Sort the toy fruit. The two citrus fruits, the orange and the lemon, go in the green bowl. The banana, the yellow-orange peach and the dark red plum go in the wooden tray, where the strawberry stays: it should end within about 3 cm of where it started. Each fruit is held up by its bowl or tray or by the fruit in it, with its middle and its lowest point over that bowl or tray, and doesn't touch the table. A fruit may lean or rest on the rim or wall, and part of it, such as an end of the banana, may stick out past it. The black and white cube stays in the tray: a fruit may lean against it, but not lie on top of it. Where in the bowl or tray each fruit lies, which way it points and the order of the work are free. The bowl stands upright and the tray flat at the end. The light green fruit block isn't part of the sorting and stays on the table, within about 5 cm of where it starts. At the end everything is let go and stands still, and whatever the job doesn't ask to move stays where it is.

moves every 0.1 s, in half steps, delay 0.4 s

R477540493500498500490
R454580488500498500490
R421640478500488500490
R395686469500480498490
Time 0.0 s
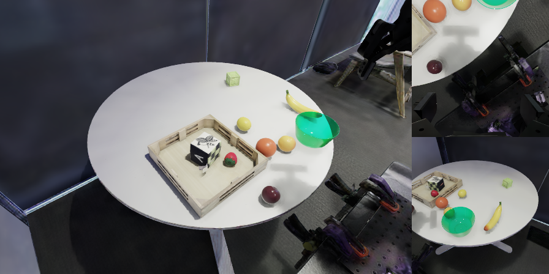C544 R589558349498600499600502497085

R385708464500470498500
R380718459500462498500
R382716459502460498500
R383714457502458498500
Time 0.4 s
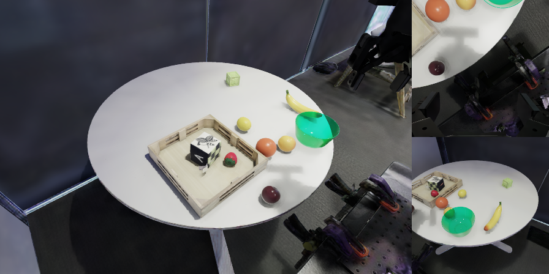C544 R584566349498600499600502498077

R386712458502460498500
R388710458502460498500
R394700459500466498500
R402688460500474498500
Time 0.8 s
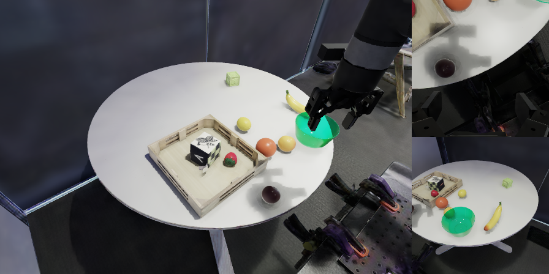C544 R570590346499600500599501512075

R425648467500484498500
R448608474500492498500
R473564481
R492530487
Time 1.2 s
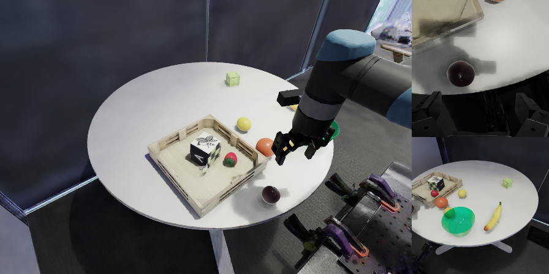C544 R556615342499600501596501528075

R501512492
R503504494
R505504493
R505504493
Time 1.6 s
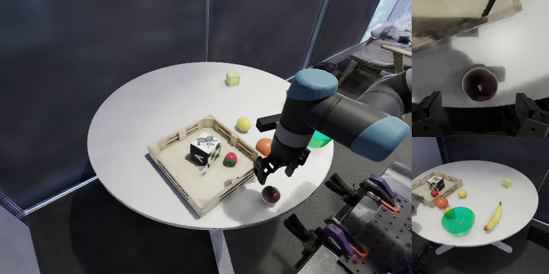C544 R548629339499600501594500533075

R505504493
R503504496
R503502496
R501502496
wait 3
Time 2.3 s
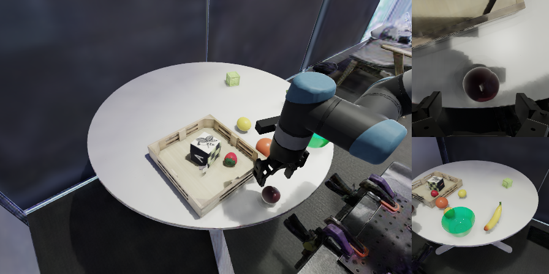C544 R548629339500600501594500533075

hold
hold
R504542501
R508584499500502500500
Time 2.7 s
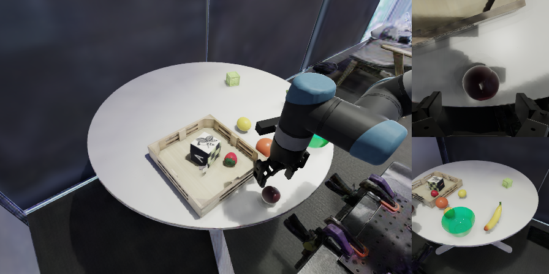C544 R548630338500600500594500533075

R508606499
R508616499
R506596501
R504576501
R502552502
R502534504
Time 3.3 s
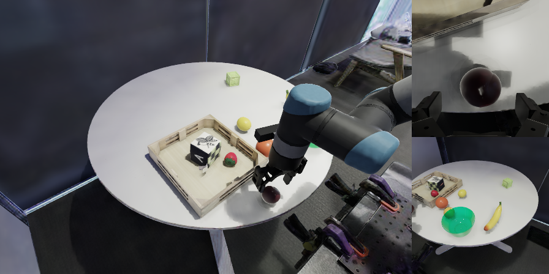C544 R549637338500600500595500533075

R502518504
R501506504
hold
hold
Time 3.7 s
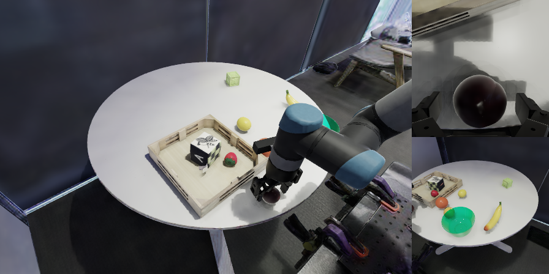C544 R549647337500600500595500532075

hold
hold
hold
hold
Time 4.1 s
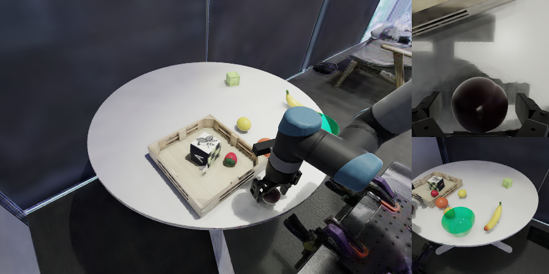C544 R549648338500600500595500532075

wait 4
R500500500500500500460
R500500500500500500460
R500500500500500500460
hold
R500498500500500500460
R500498500500500500460
R498472500500500500460
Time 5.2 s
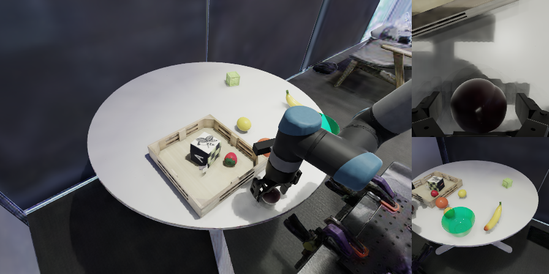C544 R549648338500600500595500532070

R496446501500500500460
R468400516500498500460
R439362530500494500490
R376370558500488500490
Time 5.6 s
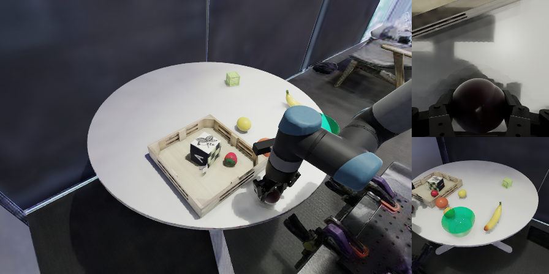C544 R549648338500600500595500532046

R325390583500484500490
R300438592500482500490
R292480595500482500490
R336512574498488500490
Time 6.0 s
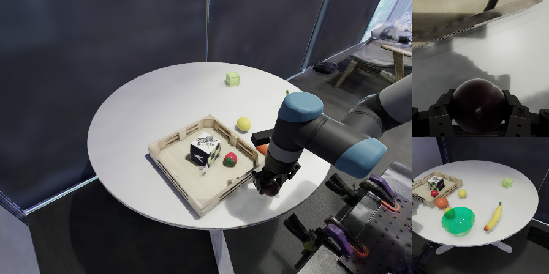C544 R546638340500600500595500533046

R382532552498492500490
R435532525
R472526506
R492516497
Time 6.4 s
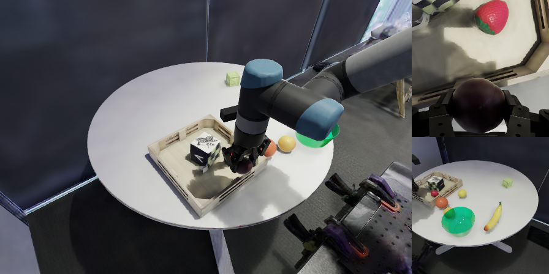C544 R524629351500600501592500539046

R499510494
R501506494
R501506494
R501506494
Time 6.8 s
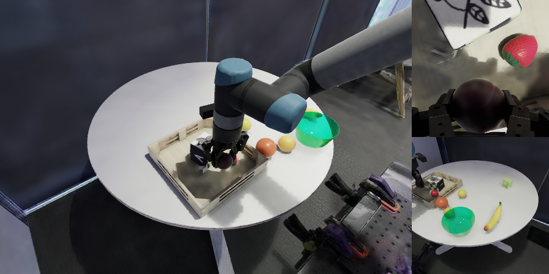C544 R514631356500600500591500541046

R501506494
R499504494
R499504496
hold
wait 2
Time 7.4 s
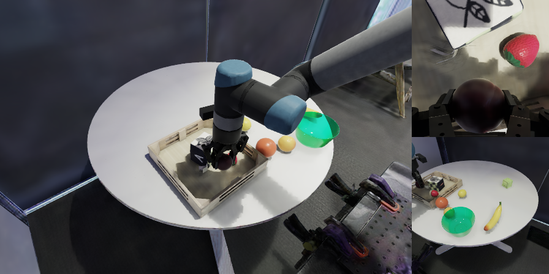C544 R514632356500600500591500541046

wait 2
R500534502
R502570500
R502580500
R502578500
R502564500
R502550500
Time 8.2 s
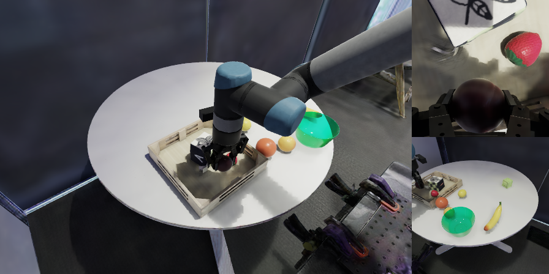C544 R514634355500600500591500541046

R502536500
R502526500
R500514500
R500504500
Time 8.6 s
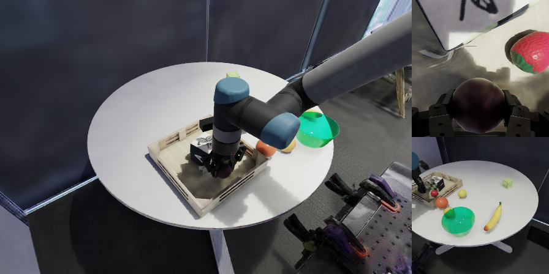C544 R514643355500600500591500541046

hold
hold
hold
hold
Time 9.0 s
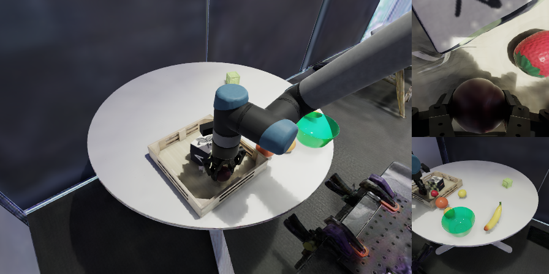C544 R514646355500600500591500541046

R500498502500502500533
R500498502500502500533
R500450502502502500533
R500400502502500500533
R512360533502498500532
R522334562500494500516
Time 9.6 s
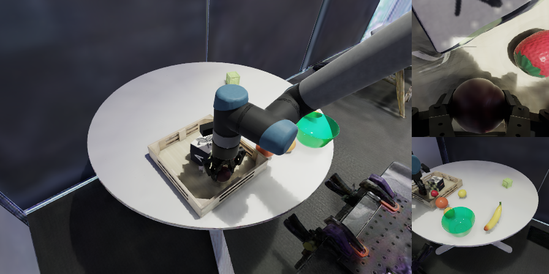C544 R514646355500600500591500541046

R549356629500484500500
R570386687500476500500
R585428721500472500500
R593460738500468500500
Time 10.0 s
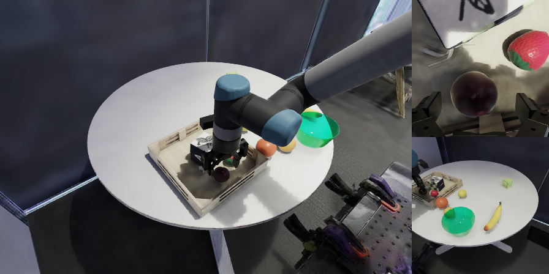C544 R515638356500600500591500541077

R594490742500468500500
R595514740500468500500
R589542722500472500500
R585562709500476500500
